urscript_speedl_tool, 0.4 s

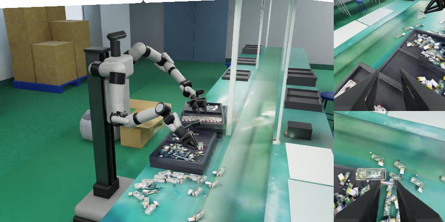R 144 704 1402, 69 71 -11, -9 -6 -99, 31. L 223 671 1819, 32 49 -81, -94 7 -33, 41. Camera 875, 0 34 94, 100 0 0

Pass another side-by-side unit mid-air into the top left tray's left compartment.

speedl(in_tool([0.067, -0.260, -0.027, 0.06, 0.11, -0.33]), a=5) # right
rq_move(197) # right
speedl(in_tool([0.052, 0.070, 0.101, -0.28, 0.10, 0.22]), a=5) # left
rq_move(136) # left
